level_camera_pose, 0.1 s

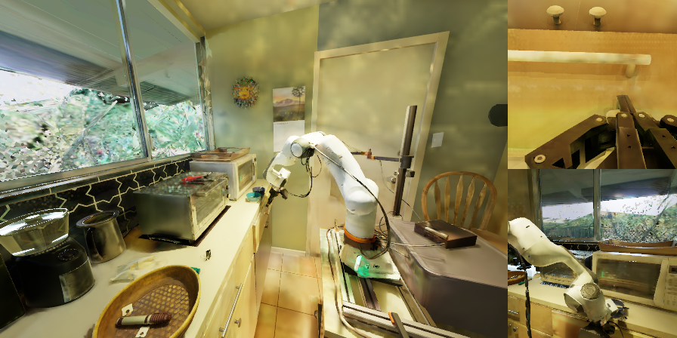R 90 578 1190, -43 89 13, -24 3 -97, 0. Camera 733, -1 22 98, 100 3 0
R522645548457589513476503403000

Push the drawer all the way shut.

R518645548456589511475500403000
